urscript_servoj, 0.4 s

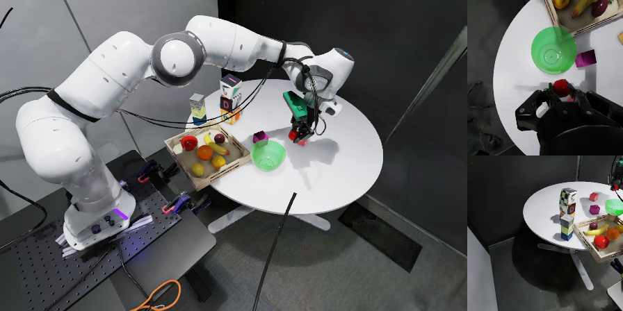R joints -2 62 -37 -59 37 98 -3, 677 -244 149, -16 16 -97, 53 84 5, 44. Camera 55 -542 758, 46 48 -75, 73 -69 0
servoj([-0.0271, 1.0860, -0.6401, -1.0263, 0.6414, 1.7133, -0.0496])
rq_move(129)

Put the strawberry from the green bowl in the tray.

servoj([-0.0443, 1.0725, -0.6097, -1.0260, 0.5760, 1.7027, -0.0376])
rq_move(243)
